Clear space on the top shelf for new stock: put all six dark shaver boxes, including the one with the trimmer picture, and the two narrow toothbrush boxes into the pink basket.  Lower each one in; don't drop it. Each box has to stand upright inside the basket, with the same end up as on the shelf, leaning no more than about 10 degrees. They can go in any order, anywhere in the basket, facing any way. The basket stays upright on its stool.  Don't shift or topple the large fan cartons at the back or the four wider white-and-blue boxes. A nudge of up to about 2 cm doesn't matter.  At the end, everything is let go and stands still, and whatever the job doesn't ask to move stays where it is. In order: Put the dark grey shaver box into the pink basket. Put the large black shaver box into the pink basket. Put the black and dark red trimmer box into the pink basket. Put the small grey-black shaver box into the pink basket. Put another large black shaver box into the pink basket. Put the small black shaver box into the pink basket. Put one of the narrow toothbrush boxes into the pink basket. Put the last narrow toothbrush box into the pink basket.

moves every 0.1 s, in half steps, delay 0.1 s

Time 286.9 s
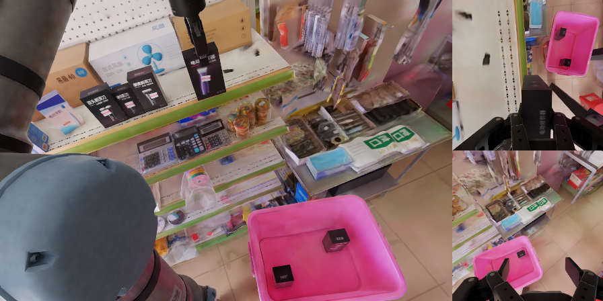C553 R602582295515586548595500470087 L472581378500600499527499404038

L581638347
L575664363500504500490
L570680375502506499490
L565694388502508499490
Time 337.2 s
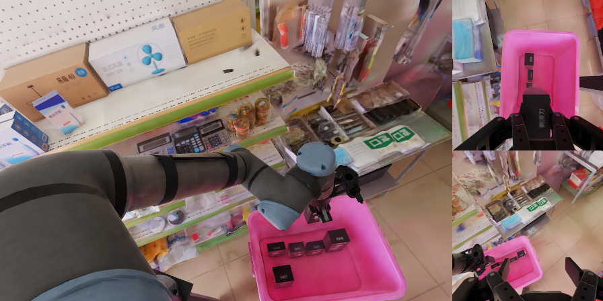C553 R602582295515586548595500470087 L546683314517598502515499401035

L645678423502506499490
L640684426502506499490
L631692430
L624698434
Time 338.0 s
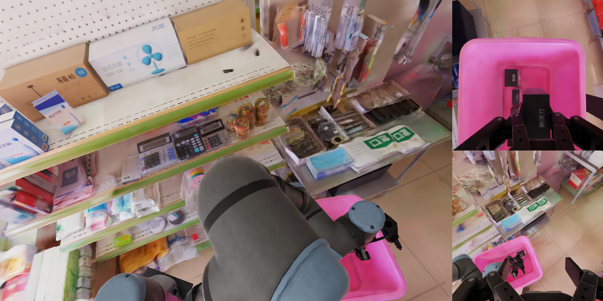C553 R602582295515586548595500470087 L577729298517598502511500401035

L566730462
L554734468
L539738475
L529740482
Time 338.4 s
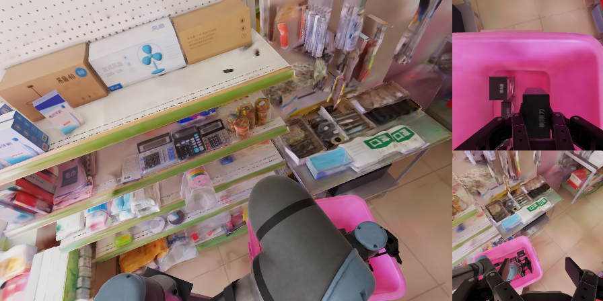C553 R602582295515586548595500470087 L585756294517599501511500401035

L516734488
L509728491
L502712495
L500696496
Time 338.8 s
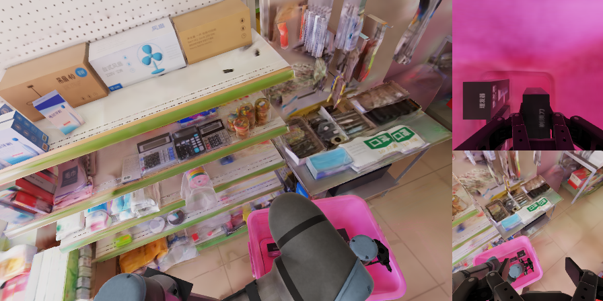C553 R602582295515586548595500470087 L588784293517599501511500401035

L498674496
L498654496
L499630498
L499610498
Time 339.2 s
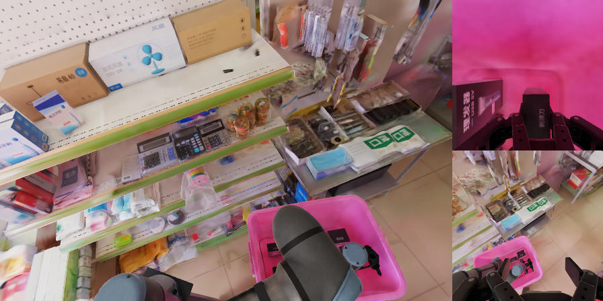C553 R602582295515586548595500470087 L588805292517599501511500401035

L497584499
L497564499
L497544499
L497530499
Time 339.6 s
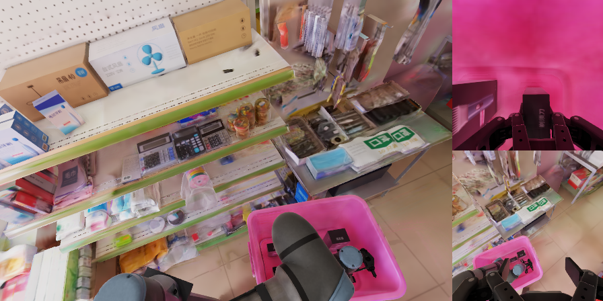C553 R602582295515586548595500470087 L588814292517598502511500401035

L499520498
L499514498
L499510498500500500521
L499506498500500500521
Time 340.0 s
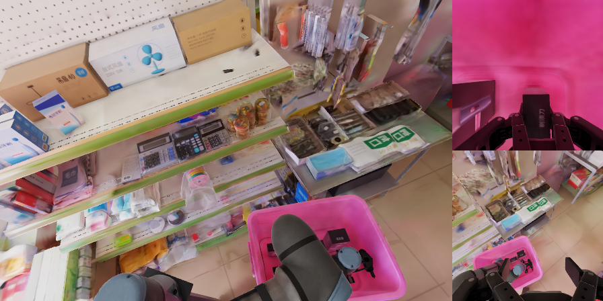C553 R602582295515586548595500470087 L588817292517598502511500401035

L497504499500500500521
L497502499500500500521
L497502499500500500515
hold
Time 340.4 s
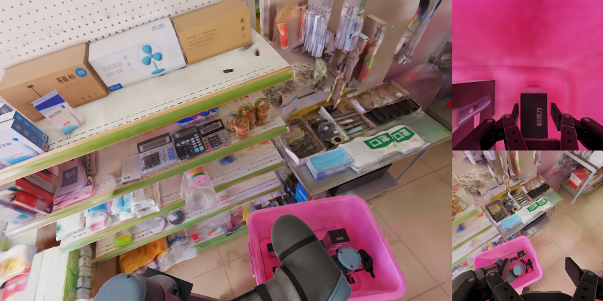C553 R602582295515586548595500470087 L587817292517598502511500401056

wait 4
L500486500
L502472499
L503436501
L506404504
L505360502
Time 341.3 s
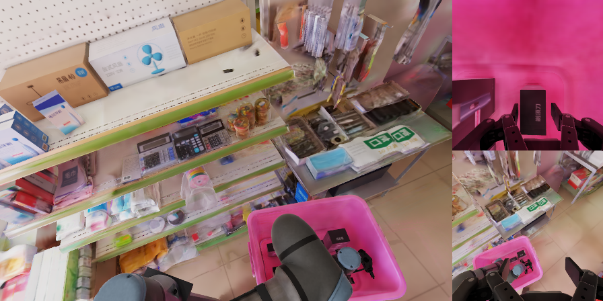C553 R602582295515586548595500470087 L587813292517599501511500401056

L505326502
L502296504
L499276503
L486266504
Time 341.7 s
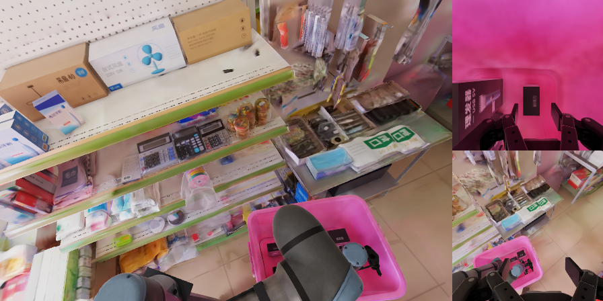C553 R602582295515586548595500470087 L587793292517598502511500401056

L475262507
L457262511
L443264515
L423270520
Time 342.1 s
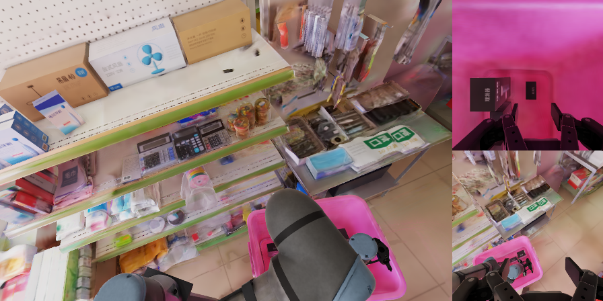C553 R602582295515586548595500470087 L584765293517598502511500401056

L409274523500496500500
L394284527
L379290530499492503500
L366300534499492503500
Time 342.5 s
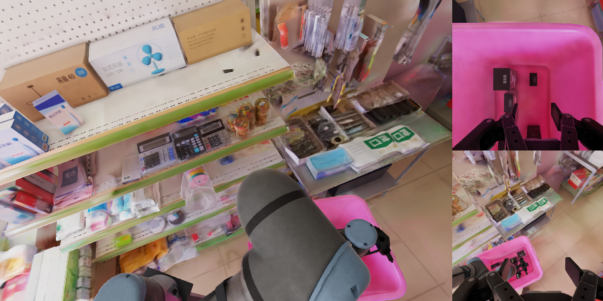C553 R602582295515586548595500470087 L573738296517599502512500401056

L356308536499490503500
L343318538499490503511
L335326539499488503511
L327334541499488503511
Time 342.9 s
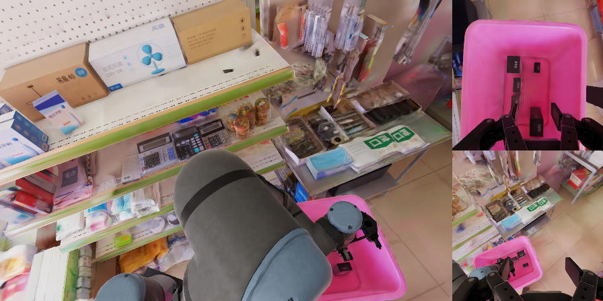C553 R602582295515586548595500470087 L555715301516599502516499401056

L322340543497486504510
L317346543497486504500
L315350544497486504500
L314352545498486505500
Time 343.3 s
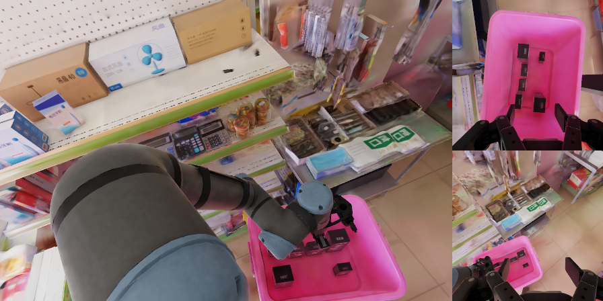C553 R602582295515586548595500470087 L534696306514599502522499402066

L313352543498484505500
L313352543498484505500
L313354543498484505500
L313354543498482505500
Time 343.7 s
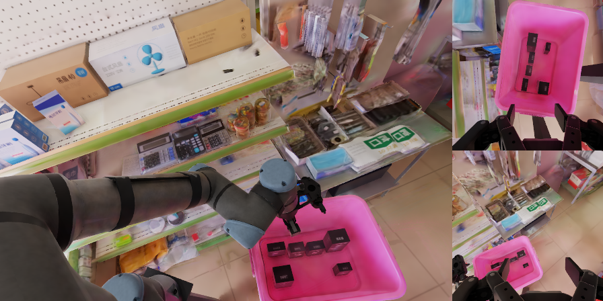C553 R602582295515586548595500470087 L512678312512599502528499404066

L313354543498482505500
L312354541498482505500
L312354541497482504500
L312352541497482504500
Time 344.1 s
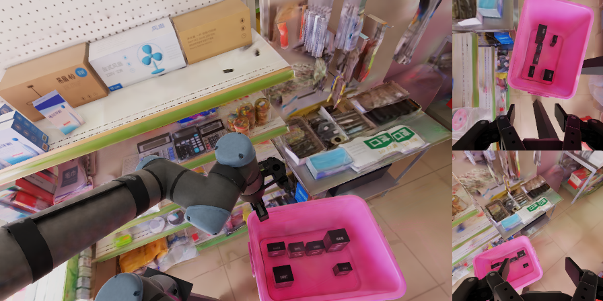C553 R602582295515586548595500470087 L489661318509600502535498406066

L313350543499482503500
L313350543500482504500
L312350541500482504500
L312350541498482505500
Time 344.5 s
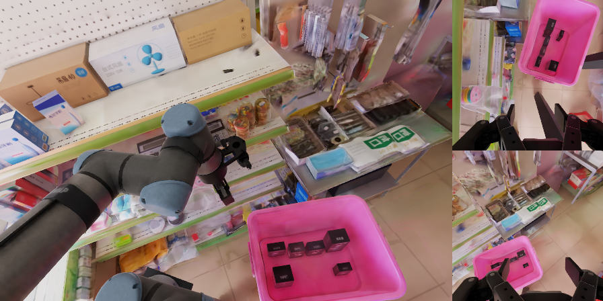C553 R602582295515586548595500470087 L467643324508600502542498409066

L312350541498482505500
L314350540498482505500
L314350540498484505500
L312350541498484505500
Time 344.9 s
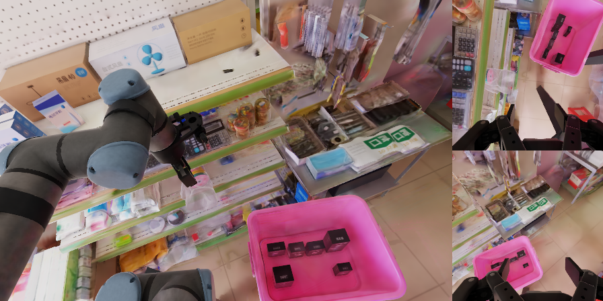C553 R602582295515586548595500470087 L444626329506600502549499413066

L312350541498484505500
L311352544497484504500
L310354547497484504500
L310358551499486503500
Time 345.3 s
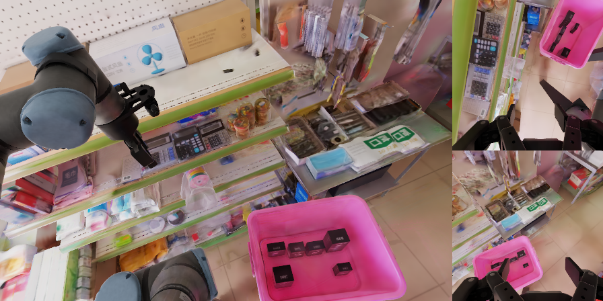C553 R602582295515586548595500470087 L422608335504600501555499416066

L308360556499486503500
L306366562500486504500
L305372569500488504500
L303382579499488503500
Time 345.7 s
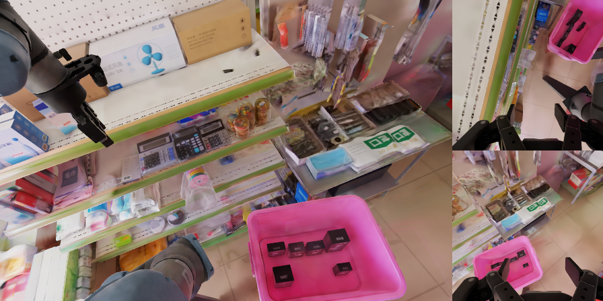C553 R602582295515586548595500470087 L399592343502600501559499420066

L303392588499490503500
L306414604499490503500
L310432617499492503500
L328460624499492503500
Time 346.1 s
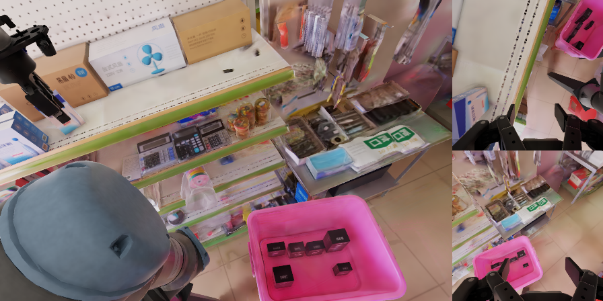C553 R602582295515586548595500470087 L376579354501600500563500422066

L344482625
L371504611
L393520598
L423528571
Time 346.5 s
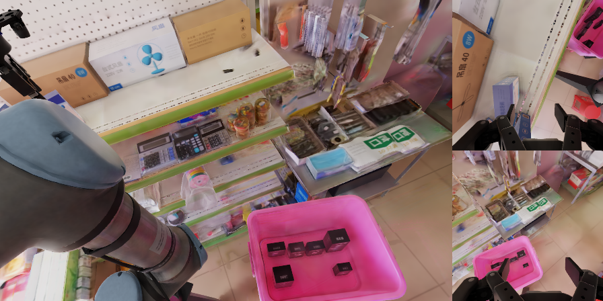C553 R602582295515586548595500470087 L358578368500600500565500424066

L447532551
L468524530
L482516517
L491508509
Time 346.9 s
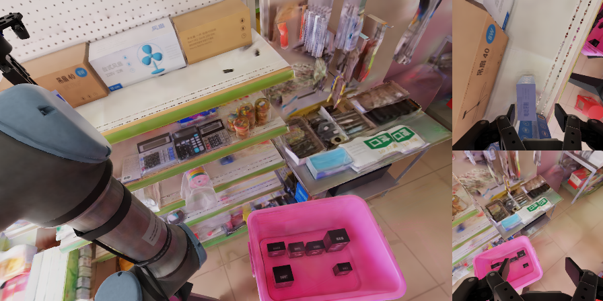C553 R602582295515586548595500470087 L352581374500600500565500424066

L495502503
hold
hold
hold
